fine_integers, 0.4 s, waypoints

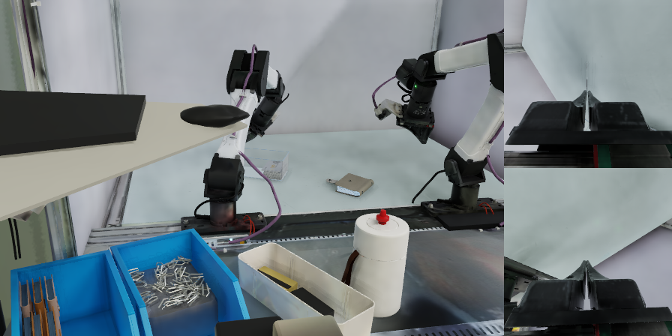R 240 -301 124, 38 -4 -92, 87 -33 37, 0. L 501 193 57, 50 36 -79, -39 -72 -57, 1. Camera -1033 393 534, 93 -14 -35, -15 -99 0
23967,-30056,12400,23302,16384,4258,0,50148,19258,5727,-24591,7359,-5400,85

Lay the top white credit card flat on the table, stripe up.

23972,-30044,12422,23302,16355,4240,0,49026,17042,1961,-24681,7070,-5416,0
